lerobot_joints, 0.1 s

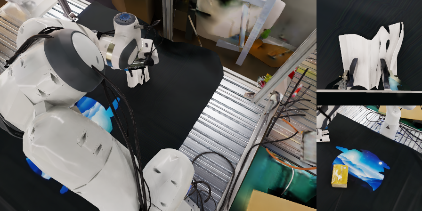R joints -1 39 -44 -123 48 145 15, 403 375 13, 0 1 -100, 66 -75 -1, 42. Camera 12 -28 859, 33 25 -91, 55 -83 -3
{"j1.pos": -0.6, "j2.pos": 38.8, "j3.pos": -43.7, "j4.pos": -123.5, "j5.pos": 47.6, "j6.pos": 144.5, "j7.pos": 15.1, "grip.pos": 52}

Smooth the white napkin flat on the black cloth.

{"j1.pos": 0.2, "j2.pos": 39.1, "j3.pos": -43.6, "j4.pos": -123.8, "j5.pos": 47.5, "j6.pos": 144.8, "j7.pos": 15.9, "grip.pos": 62}
